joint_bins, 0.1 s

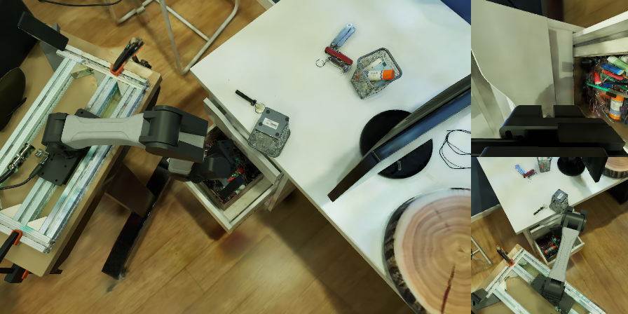R joints 19 163 58 59 -35 64, 322 252 -120, 35 73 -59, -32 -50 -81, 0. Camera 508 -100 1031, -12 26 -96, 90 43 0

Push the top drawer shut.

129 128 131 125 129 129 0
